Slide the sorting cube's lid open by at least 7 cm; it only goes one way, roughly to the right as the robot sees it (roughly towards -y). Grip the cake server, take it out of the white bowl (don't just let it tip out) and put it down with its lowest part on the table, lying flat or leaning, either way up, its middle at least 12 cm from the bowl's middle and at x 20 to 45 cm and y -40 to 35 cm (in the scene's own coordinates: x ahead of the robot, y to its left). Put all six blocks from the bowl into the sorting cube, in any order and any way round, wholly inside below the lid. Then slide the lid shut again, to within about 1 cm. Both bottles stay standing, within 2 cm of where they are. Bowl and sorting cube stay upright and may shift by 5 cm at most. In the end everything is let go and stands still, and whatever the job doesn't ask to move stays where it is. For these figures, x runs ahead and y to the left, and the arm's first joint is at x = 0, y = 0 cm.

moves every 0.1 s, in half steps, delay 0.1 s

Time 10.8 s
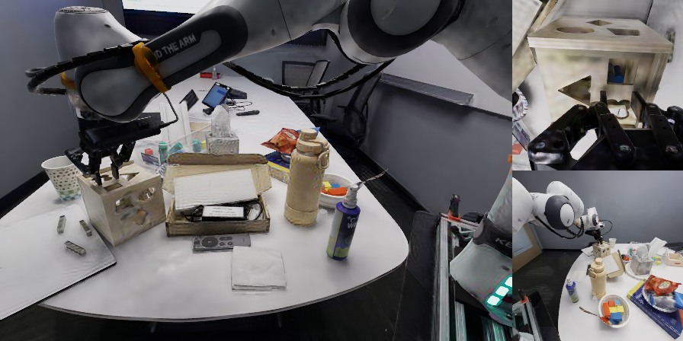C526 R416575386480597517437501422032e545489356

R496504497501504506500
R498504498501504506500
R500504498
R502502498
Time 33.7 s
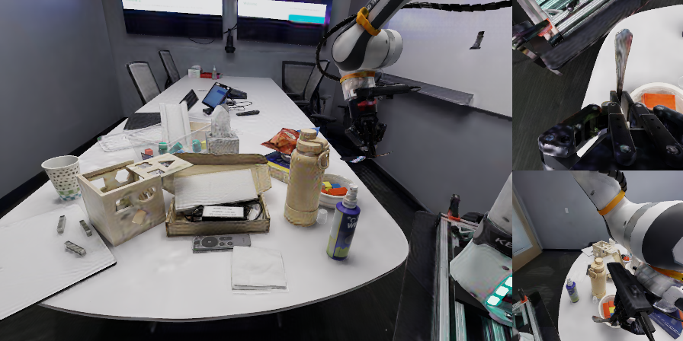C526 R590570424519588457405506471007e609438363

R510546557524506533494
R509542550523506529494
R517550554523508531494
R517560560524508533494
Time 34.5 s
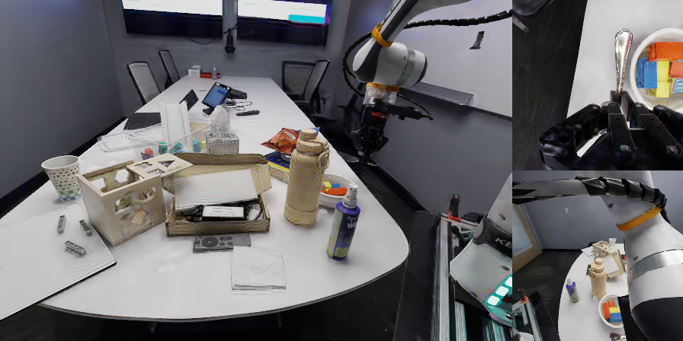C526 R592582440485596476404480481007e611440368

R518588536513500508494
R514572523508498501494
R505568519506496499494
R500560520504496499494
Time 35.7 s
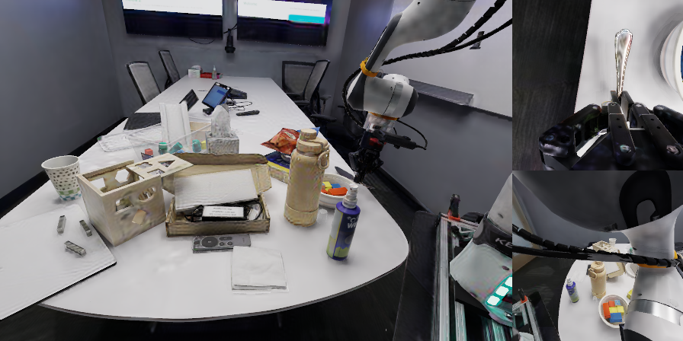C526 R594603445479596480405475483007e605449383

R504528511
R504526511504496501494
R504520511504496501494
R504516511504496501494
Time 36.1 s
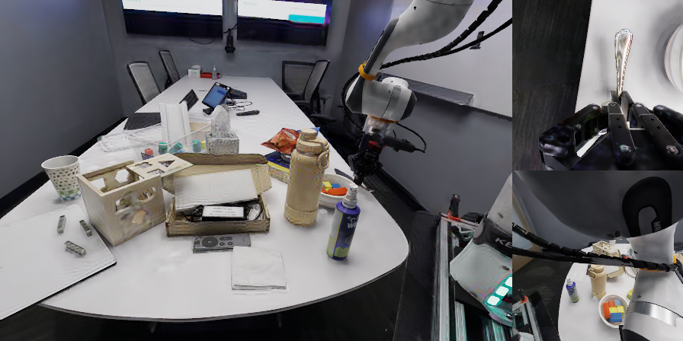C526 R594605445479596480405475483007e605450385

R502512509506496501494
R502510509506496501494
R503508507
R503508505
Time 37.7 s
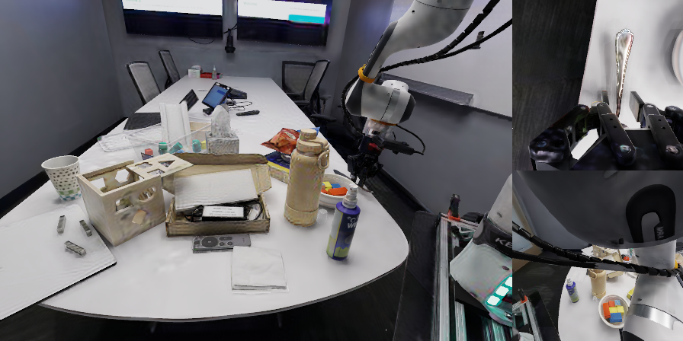C526 R595607447478596482405475481029e605451387

hold
hold
hold
hold
hold
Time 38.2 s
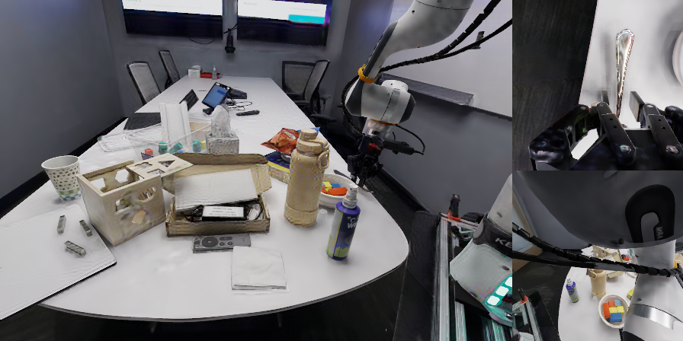C526 R595607446479596482405476480029e605451387

hold
R508468503
R515438509
R505404505
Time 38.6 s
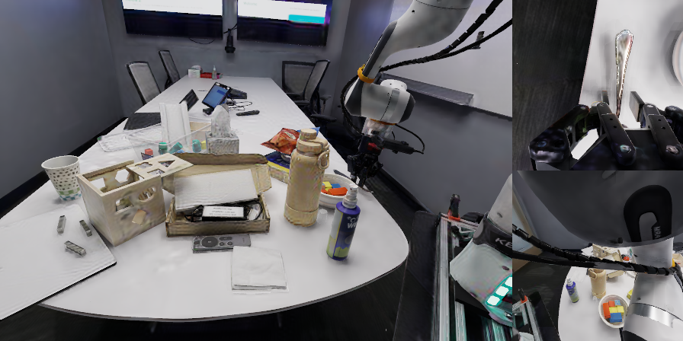C526 R595606447480596482405477480029e605450386

R492382501
R464366483
R443360467
R435384458503490505500
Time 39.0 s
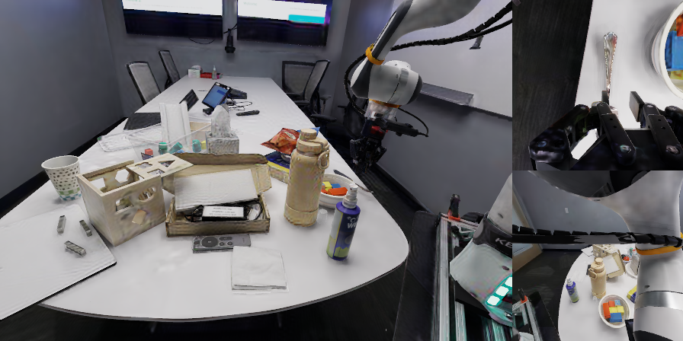C526 R594591448481596482405477481029e608444377

R437412456504480503500
R454446463506466503500
R469470472506456501500
R475484479508450501504
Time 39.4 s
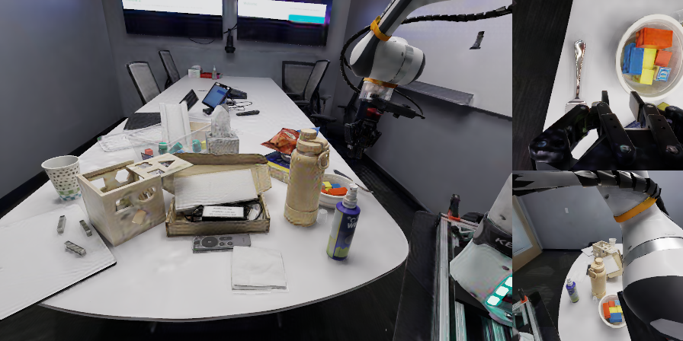C526 R585578443482597482407477470029e611438365

R479490484508444503500
R476490485508442503505
R474490487509440504500
R472488487509440504500
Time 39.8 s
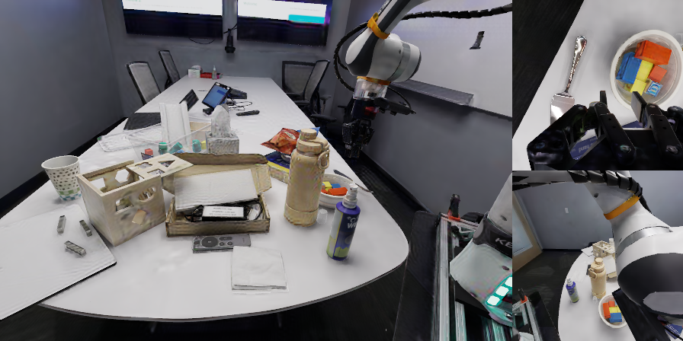C526 R582577441487597482418479447034e611437363

R470490486509440504500
R470490488509440504500
R470492488509440504500
R469496490511440504500
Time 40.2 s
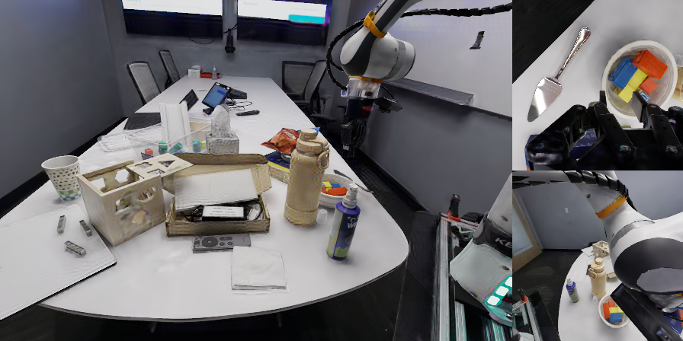C526 R578576438492598482436481426034e611437361

R469498490511440504500
R467498492511440504506
R467500492511440504506
R467500492513440504505
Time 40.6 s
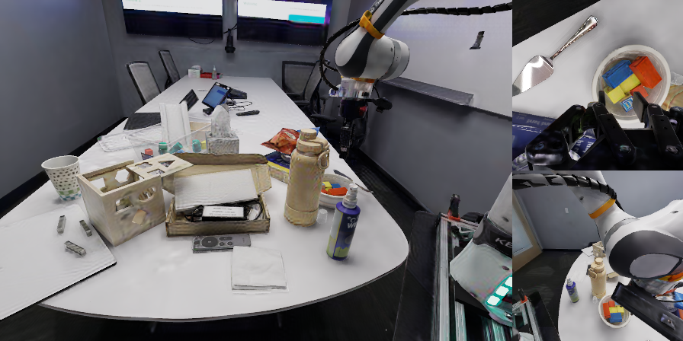C526 R573576436497599484459484410038e610437360

R467500492513440504500
R469500492513440504500
R470500495511440504500
R474502495511440504500
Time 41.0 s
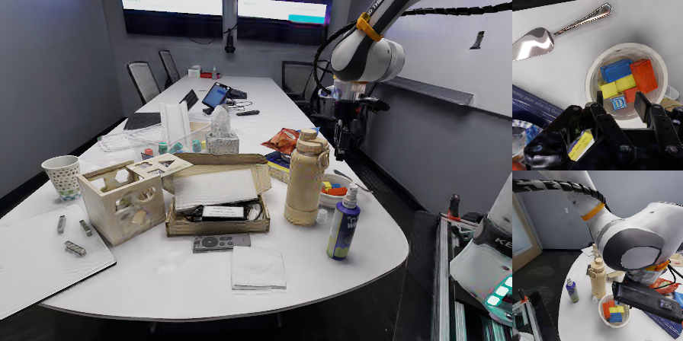C526 R569576435501599489486489402041e609437359

R476502498511440506500
R469512492509456506500
R465518492505472505500
R463522489504484503500
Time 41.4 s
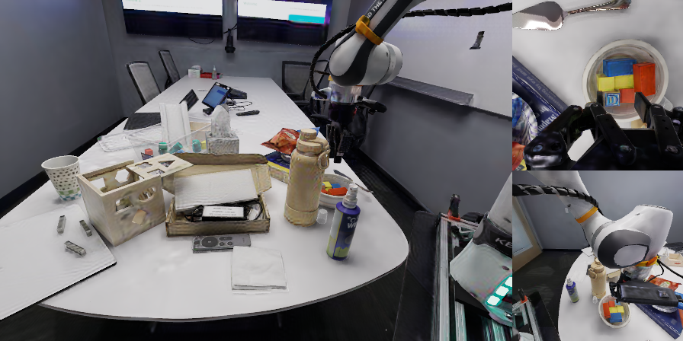C526 R566577433502600493509493401041e608436358

R465524494504490503500
R468526498504492503500
R471526503502494502500
R475524504
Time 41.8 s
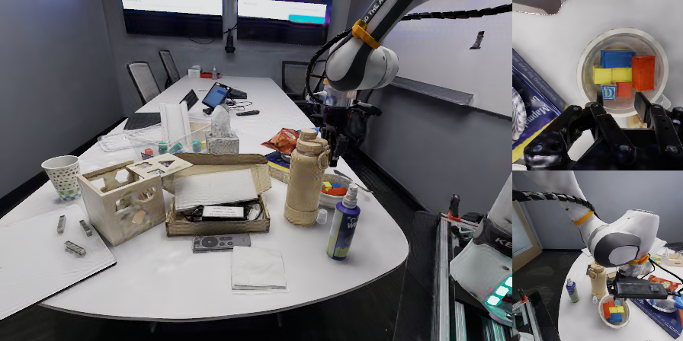C526 R562580430502600494514493401041e607437358

R475522504
R473520505
R471520505
R472516507
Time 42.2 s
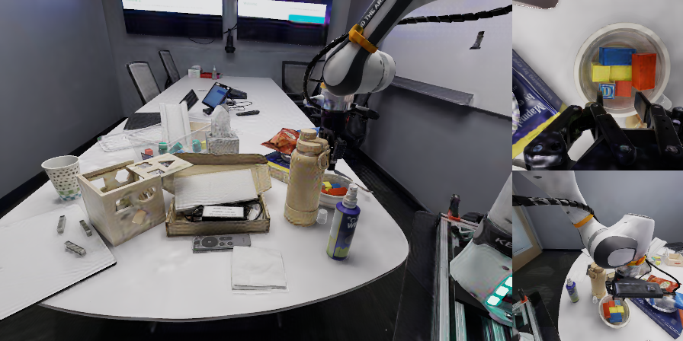C526 R560582429503600493516493401041e605437359

R476512508
R480510511
R481508513
R481506513
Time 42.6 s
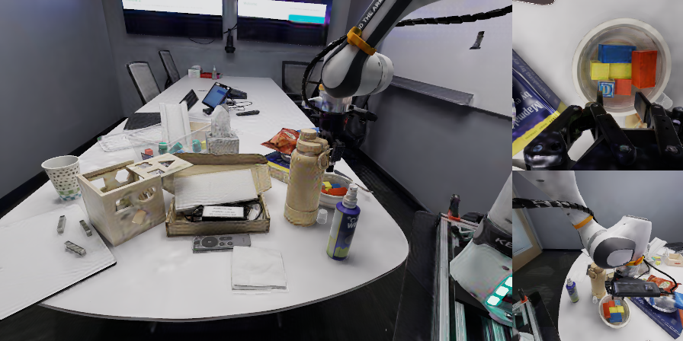C526 R559583429503600493516493402041e604438360

R481506513
R484506511
R488506508
R495504507
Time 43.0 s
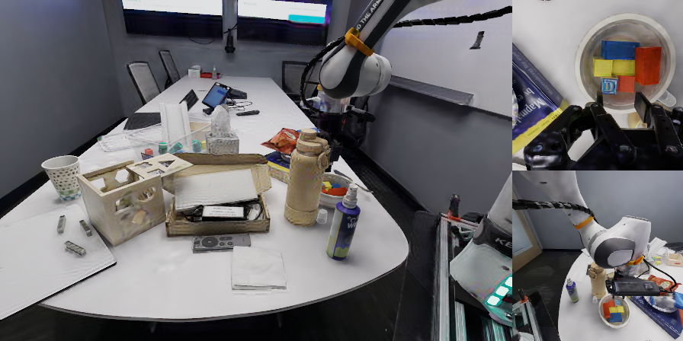C526 R557583429502600494516494401041e604438361

R499502504
R504500503
R504498501
R504496501
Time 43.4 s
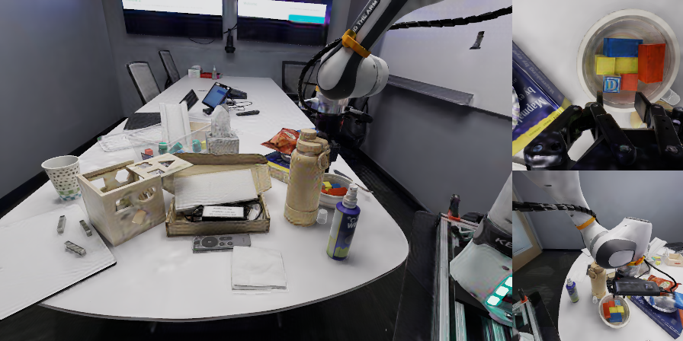C526 R557584430501600494515494401041e603439362

hold
hold
hold
hold
hold
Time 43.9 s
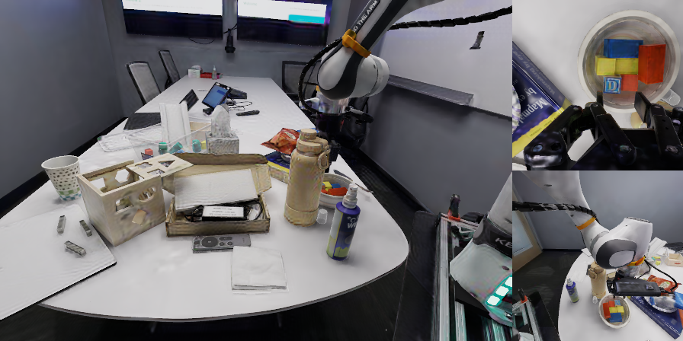C526 R557584430501600494515494401041e603439362

hold
hold
hold
hold
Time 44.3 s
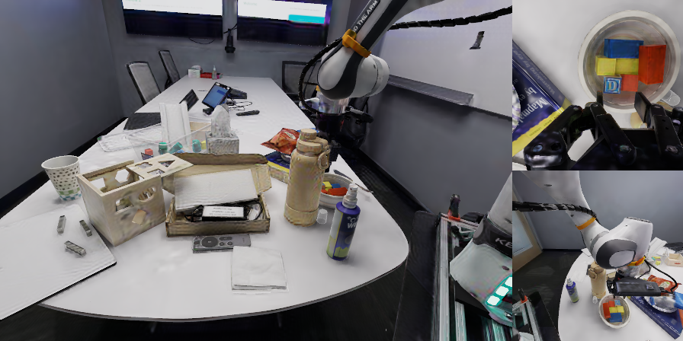C526 R557584431501600494516494401041e603439362

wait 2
R503500496
R503500496
R503502496
R497520504488504498500
R492538513476506496500
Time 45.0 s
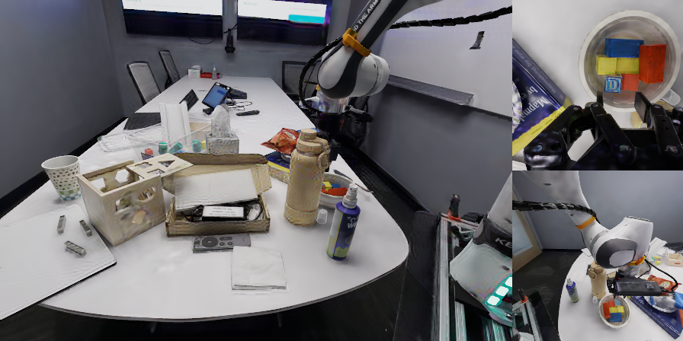C526 R557584430501600494515494401041e603439362

R491554517474506495500
R488566522476504496500
R489574516485502495500
R490570508491500496500
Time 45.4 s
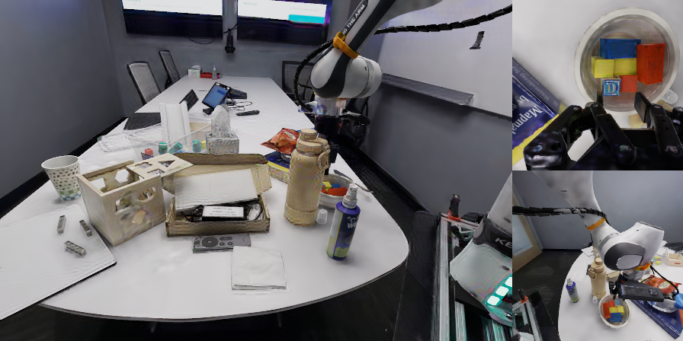C526 R557588431501599484513484402041e600441367

R491554506494500497500
R491544506
R490538510
R492530513
